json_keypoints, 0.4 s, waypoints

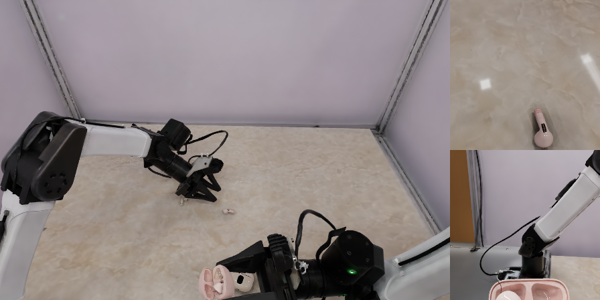R 48 -3 221, -16 97 16, 99 17 -1, 49. L 364 39 59, -18 -80 -58, -97 25 -4, 32. Camera -146 -6 657, 75 2 -66, 3 -100 0
{"right": {"points": [68.1, -120.3, 201.7, 14.3, -9.3, 221.2, 82.6, 2.3, 220.8]}, "left": {"points": [385.9, 134.1, 127.8, 338.7, 45.1, 57.6, 388.7, 32.1, 59.5]}}

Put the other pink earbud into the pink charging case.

{"right": {"points": [68.6, -119.4, 201.5, 20.2, -7.6, 221.4, 77.4, 2.2, 221.0]}, "left": {"points": [376.0, 108.4, 85.5, 323.7, 21.1, 17.0, 373.1, 7.2, 16.1]}}
